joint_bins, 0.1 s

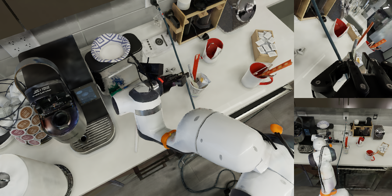R joints 23 38 -3 -88 -69 91 -95, 685 -3 161, 16 -95 -28, -70 -31 64, 26. Camera 334 342 902, 39 -19 -90, -43 -90 0

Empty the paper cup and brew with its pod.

127 128 128 127 128 129 128 75
